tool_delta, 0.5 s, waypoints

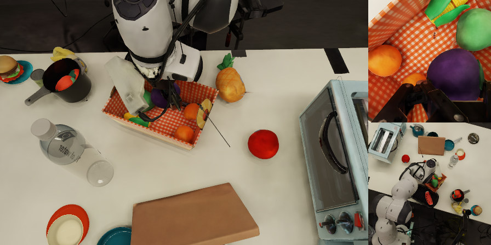R -53 550 358, 5 99 14, -50 -10 86, 61. Camera 631, -1 89 45, 100 2 0

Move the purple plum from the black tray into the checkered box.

R510487534503500499461
